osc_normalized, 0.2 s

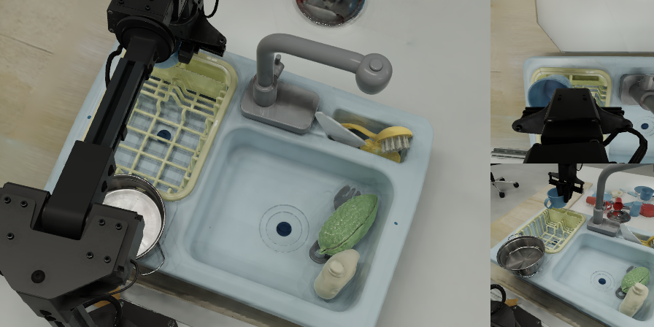R 339 52 152, 8 8 -99, 0 -100 -8, 5. Camera 5 -148 844, 31 12 -94, 35 -94 0

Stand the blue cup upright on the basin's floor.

[-0.042, -0.022, 0.005, 0.001, -0.005, 0.000, 1.00]
